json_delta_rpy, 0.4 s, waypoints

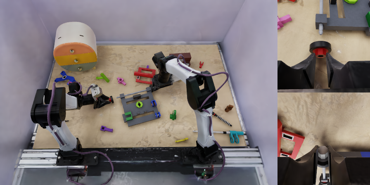R 389 -94 35, 7 0 -100, -96 -27 -7, 18. L 311 179 32, 29 -92 -28, -96 -30 -1, 21. Camera -162 13 966, 49 -1 -87, -1 -100 0

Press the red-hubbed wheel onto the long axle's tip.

{"right": {"position": {"x": 0.0, "y": 0.0, "z": 0.2}, "grip": 0.00}, "left": {"position": {"x": 2.7, "y": -7.8, "z": 9.7}, "rotation": {"roll": -1.0, "pitch": -3.1, "yaw": -1.0}, "grip": 0.00}}
